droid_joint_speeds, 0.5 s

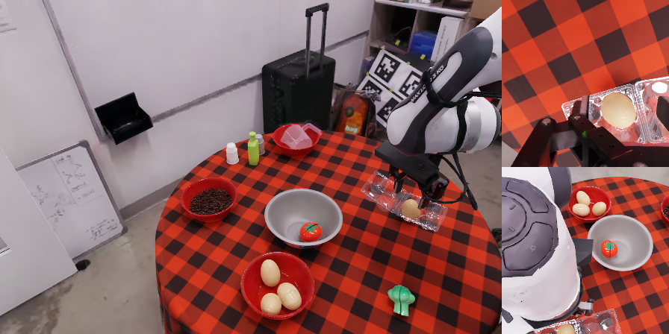R joints 6 33 -24 -129 31 156 58, 488 -189 111, -1 0 -100, 98 -20 -1, 63. Camera 292 494 718, 59 -51 -62, -68 -73 -5

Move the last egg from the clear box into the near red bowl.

[-0.08, 0.04, 0.01, 0.03, 0.02, 0.00, -0.08, 0.24]
